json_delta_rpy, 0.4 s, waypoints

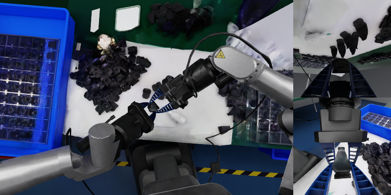R 325 -14 206, -36 80 -49, 91 41 0, 39. L 319 2 168, 26 -55 -79, 90 43 0, 36. Camera 341 15 798, 4 0 -100, -21 -98 0

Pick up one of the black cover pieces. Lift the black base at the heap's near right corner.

{"right": {"position": {"x": 3.4, "y": -1.8, "z": -13.0}, "rotation": {"roll": 0.1, "pitch": 0.4, "yaw": 1.5}, "grip": 0.26}, "left": {"position": {"x": 0.1, "y": 0.0, "z": 0.3}, "rotation": {"roll": 0.1, "pitch": -0.1, "yaw": 0.0}, "grip": 0.24}}
